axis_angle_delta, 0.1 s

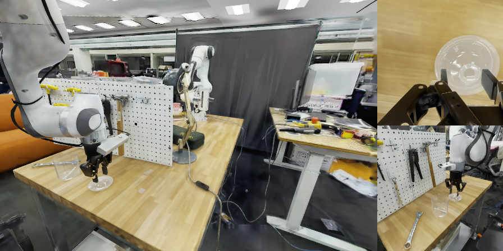R 450 122 39, 1 1 -100, -96 -27 -1, 48. Camera 151 -462 459, 83 46 -32, 50 -87 4

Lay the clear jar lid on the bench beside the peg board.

position: -0.6 -0.6 6.3; rotation: -0.82 0.56 0.13 1.2; gripper: 4.8
